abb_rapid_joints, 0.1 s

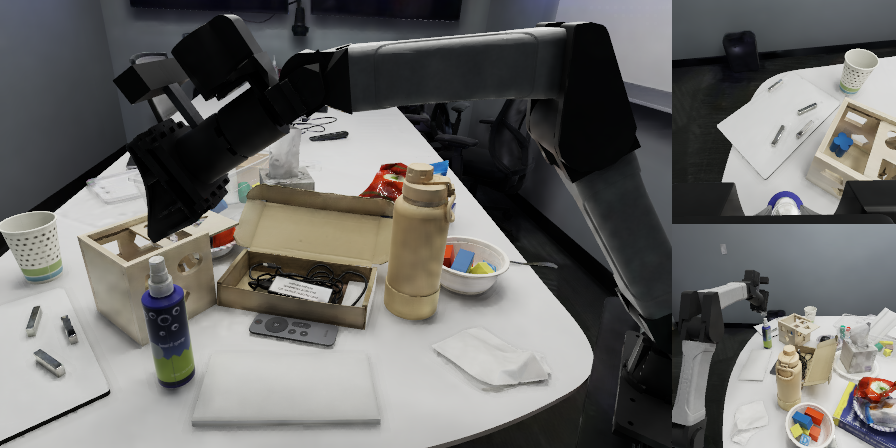R joints 31 128 121 -27 0 0, 523 310 231, 71 42 -56, 51 -86 0, 22. Camera 111 554 458, 51 -74 -44, -82 -58 3
MoveAbsJ [30.6,127.5,120.9,-27.4,-0.1,0.3], vmax, fine, tool0;
g_MoveTo 22.4;

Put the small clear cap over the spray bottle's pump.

MoveAbsJ [30.4,131.3,125.4,-29.1,0.0,0.4], vmax, fine, tool0;
g_MoveTo 16.6;
